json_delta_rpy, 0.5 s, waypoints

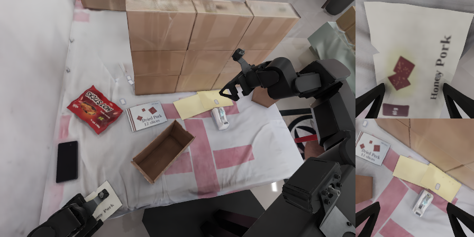R 481 -222 272, 46 9 -88, 20 -98 0, 99. L 398 414 20, 4 -7 -100, -98 -20 -3, 84. Base. Camera 338 208 711, 27 -37 -89, -56 -81 17

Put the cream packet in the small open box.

{"right": {"position": {"x": 0.1, "y": 0.2, "z": -0.2}, "rotation": {"roll": 0.4, "pitch": 0.4, "yaw": -0.7}}, "left": {"position": {"x": -27.1, "y": 14.4, "z": 23.9}, "rotation": {"roll": 7.8, "pitch": -16.4, "yaw": -4.1}, "grip": 0.85}, "base": {"forward": -0.4, "left": 0.2, "turn_left": 0.0}}
